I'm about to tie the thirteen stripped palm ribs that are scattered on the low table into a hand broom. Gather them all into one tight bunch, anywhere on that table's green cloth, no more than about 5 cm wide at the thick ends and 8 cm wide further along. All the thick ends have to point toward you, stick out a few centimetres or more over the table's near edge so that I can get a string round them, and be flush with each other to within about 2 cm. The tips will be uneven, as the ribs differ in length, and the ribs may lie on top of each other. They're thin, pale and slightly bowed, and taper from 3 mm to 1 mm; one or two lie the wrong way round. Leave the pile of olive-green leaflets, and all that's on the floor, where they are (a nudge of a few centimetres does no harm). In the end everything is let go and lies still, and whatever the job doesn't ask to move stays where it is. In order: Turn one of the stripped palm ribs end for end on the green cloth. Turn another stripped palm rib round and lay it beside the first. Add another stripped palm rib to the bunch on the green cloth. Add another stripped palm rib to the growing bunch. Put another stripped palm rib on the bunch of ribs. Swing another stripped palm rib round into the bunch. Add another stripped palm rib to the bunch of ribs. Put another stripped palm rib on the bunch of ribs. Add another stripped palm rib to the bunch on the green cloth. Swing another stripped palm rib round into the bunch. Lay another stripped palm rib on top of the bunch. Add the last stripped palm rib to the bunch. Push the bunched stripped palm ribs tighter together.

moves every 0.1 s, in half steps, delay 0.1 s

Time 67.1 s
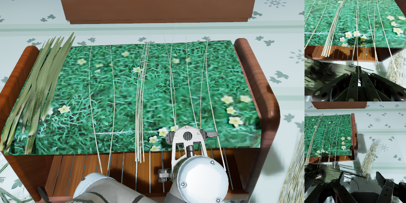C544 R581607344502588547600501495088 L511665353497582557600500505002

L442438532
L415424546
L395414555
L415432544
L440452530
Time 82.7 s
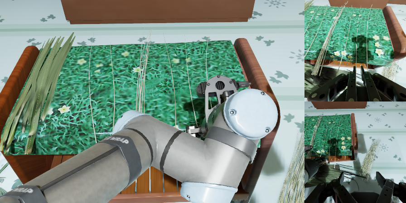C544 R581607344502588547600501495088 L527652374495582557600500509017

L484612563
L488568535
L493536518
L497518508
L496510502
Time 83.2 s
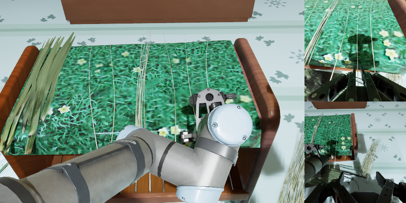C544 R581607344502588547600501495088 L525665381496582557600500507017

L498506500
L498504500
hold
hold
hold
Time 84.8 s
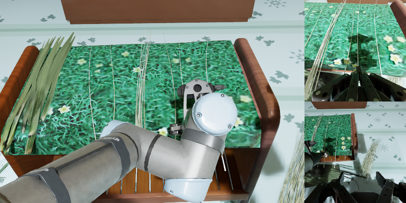C544 R581607344502588547600501495088 L515657384496582557600500507003

L413440516
L441458510
L466476506
L482488503
L492494501
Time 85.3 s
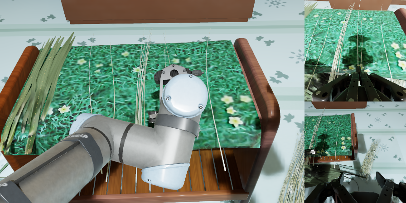C544 R581607344502588547600501495088 L505650386496582557600500507003

L496496500
hold
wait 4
L472516508498502500497
L411546524498506500497
L352572534498510500497
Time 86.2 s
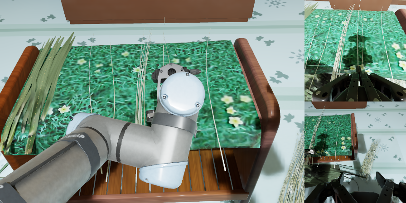C544 R581607344502588547600501495088 L503650386496582557600500507003

L336576533500512500497
L367560525502510500497
L411538514502506500497
L450520507
L476508504
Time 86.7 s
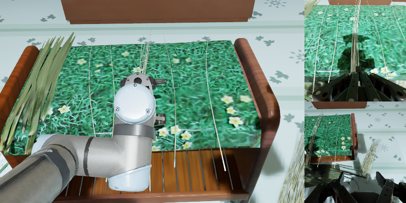C544 R581607344502588547600501495088 L483660390499582557600500502003

L490504503
L496500502
hold
hold
hold
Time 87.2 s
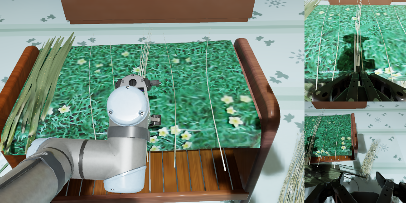C544 R581607344502588547600501495088 L482660390499582557600500502003

hold
L502500500500500500515
L502500500500500500515
L500500500500500500515
L500500500500500500515
hold
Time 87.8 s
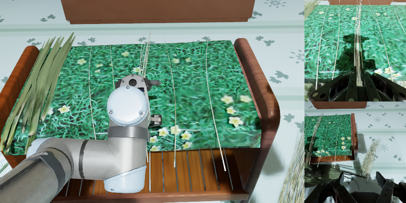C544 R581607344502588547600501495088 L482660390499582557600500502018

hold
hold
hold
L514496497
L549488487498500500500
L602476469496500498500
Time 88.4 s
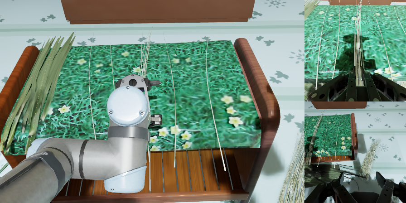C544 R581607344502588547600501495088 L483659390499582557600500502018

L659462443
L707446416
L737432386
L690444403
L691438387
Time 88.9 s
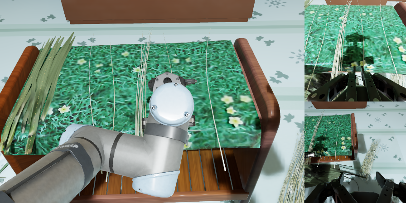C544 R581607344502588547600501495088 L510652380499583556600499502018

L678436378502502502500
L666436377
L635446393
L591462424
L555478452
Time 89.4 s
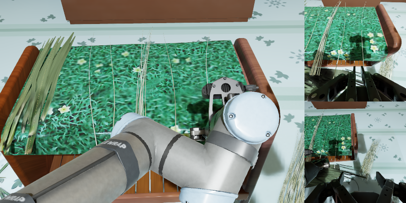C544 R581607344502588547600501495088 L534644363499582557600500501018

L528488474
L513494487
L506498494
L502500498
hold
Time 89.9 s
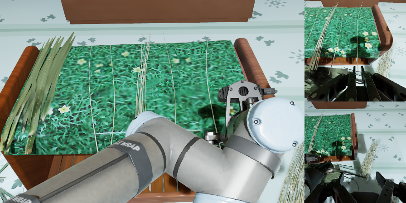C544 R581607344502588547600501495088 L537642360499582557600500501018

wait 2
L504528528
L508590588
L507652644
L500670656502498500500
L496640625
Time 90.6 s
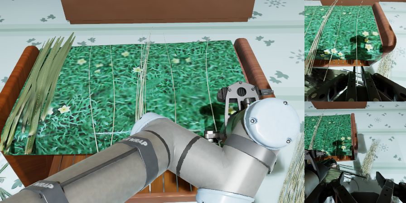C544 R581607344502588547600501495088 L539653371499582557600500501018

L493596581
L495556544
L495528520
L497512508
hold
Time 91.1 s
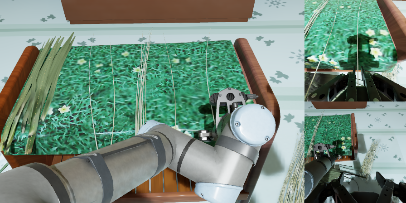C544 R581607344502588547600501495088 L538666382499582557600500502018

L500494494
L501490492
L501490492
L501490492
L502492494
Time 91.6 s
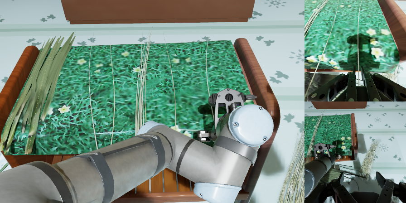C544 R581607344502588547600501495088 L537666382499582557600500502018

L502496498
hold
hold
hold
hold
L500500502500500500482
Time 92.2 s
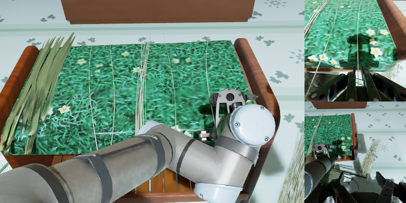C544 R581607344502588547600501495088 L538665381499582557600500502018

L500500502500500500482
L500490502500500500482
L500480502
L470460506500500500495
L440444508
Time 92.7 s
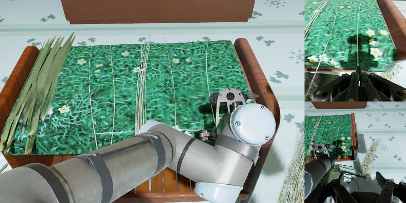C544 R581607344502588547600501495088 L537663382499582557600500502002

L413428512
L393422513
L383420514
L379418514
L406438510
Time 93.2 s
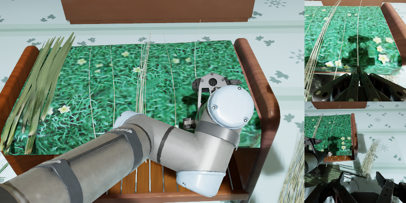C544 R581607344502588547600501495088 L524653384499582558600500502002

L434458506
L462478501
L480490499
L490496497
L496498496
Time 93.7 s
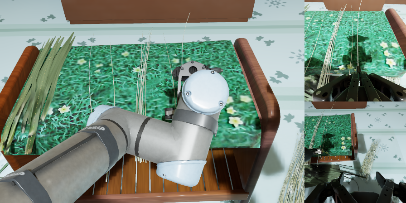C544 R581607344502588547600501495088 L516648385499582558600500502002

L498500496
hold
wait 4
L480508507
L427526521
L360548533500498500498
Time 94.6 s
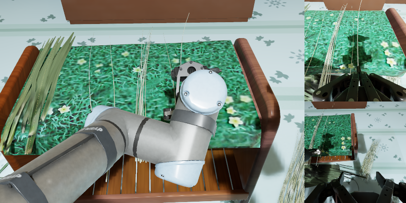C544 R581607344502588547600501495088 L513649385499582557600500502002

L302566537500496500498
L280572533
L305564521
L360544511
L414526506
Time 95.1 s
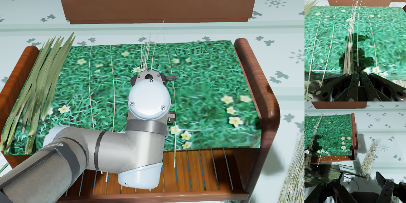C544 R581607344502588547600501495088 L485658390498582557600500504002

L454512503
L478506501
L488502501
L494500500
hold
